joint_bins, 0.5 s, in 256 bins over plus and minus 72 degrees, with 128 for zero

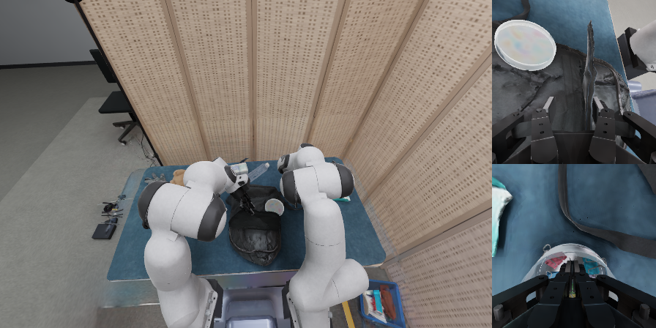R joints 16 34 -20 -114 19 144 104, 595 -292 38, -3 0 -100, -25 97 1, 2. L joints -61 13 44 -136 -55 115 62, 373 -1 137, -38 -54 -75, -91 5 42, 44. Camera -114 -11 1091, 64 3 -77, 1 -100 -3

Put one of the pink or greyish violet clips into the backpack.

127 148 125 166 120 79 145 88 128 128 128 128 128 128 128 131
